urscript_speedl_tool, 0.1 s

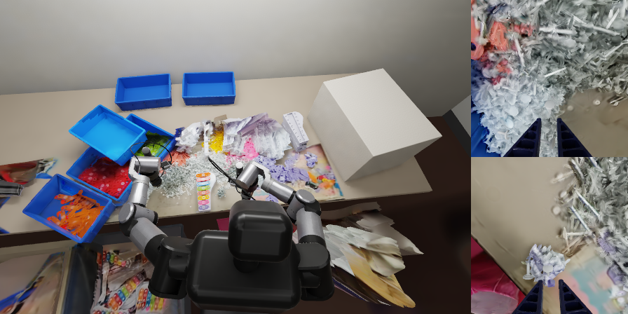R 104 1235 426, 1 100 0, 41 0 91, 17. L -428 1226 495, -10 99 10, 67 14 -73, 17. Camera 1284, 2 88 48, 100 -2 0

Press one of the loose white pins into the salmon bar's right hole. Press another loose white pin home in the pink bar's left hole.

speedl(in_tool([-0.002, 0.011, 0.011, -0.03, -0.01, -0.01]), a=5) # right
rq_move(215) # right
speedl(in_tool([0.002, 0.003, 0.021, 0.00, 0.00, 0.00]), a=5) # left
rq_move(215) # left
